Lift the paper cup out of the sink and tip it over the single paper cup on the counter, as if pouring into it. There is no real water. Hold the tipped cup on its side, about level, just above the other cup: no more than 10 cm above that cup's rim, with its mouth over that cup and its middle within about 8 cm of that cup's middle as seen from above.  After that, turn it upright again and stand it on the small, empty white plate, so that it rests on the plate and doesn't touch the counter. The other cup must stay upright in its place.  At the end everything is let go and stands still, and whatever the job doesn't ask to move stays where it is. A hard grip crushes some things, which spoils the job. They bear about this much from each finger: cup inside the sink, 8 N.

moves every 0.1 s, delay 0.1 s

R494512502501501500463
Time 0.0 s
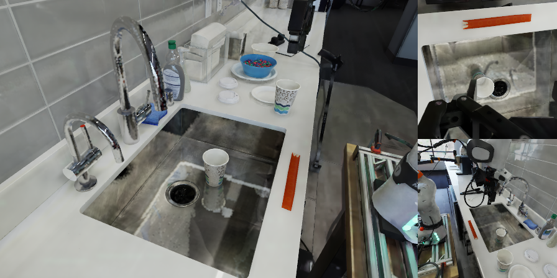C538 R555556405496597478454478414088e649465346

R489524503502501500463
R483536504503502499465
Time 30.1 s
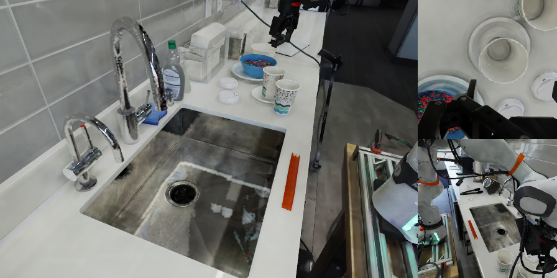C538 R572580498499600500432500427089e606473390

done
